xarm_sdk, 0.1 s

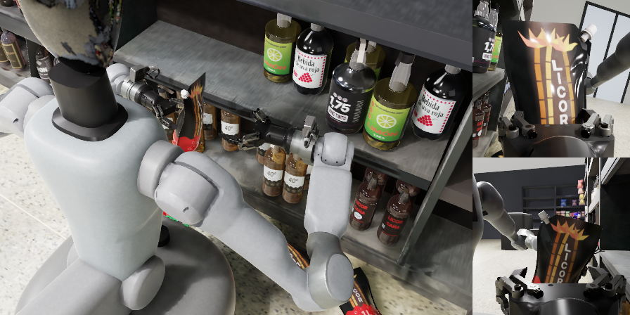R 342 -76 582, -17 98 1, 98 17 1, 97. L 329 37 533, -13 -99 -4, -96 12 24, 83. Camera -429 -575 1427, 58 35 -73, 52 -86 0
right.set_servo_cartesian([342.4, -76.0, 581.9, 31.0, -89.4, -111.0])
right.set_gripper_position(850)
left.set_servo_cartesian([329.1, 37.5, 533.4, 99.5, -75.6, -17.0])
left.set_gripper_position(727)

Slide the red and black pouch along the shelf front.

right.set_servo_cartesian([342.1, -76.2, 578.7, -37.0, -89.8, -43.0])
left.set_servo_cartesian([328.8, 11.1, 576.1, 95.8, -84.9, -20.3])
left.set_gripper_position(377)
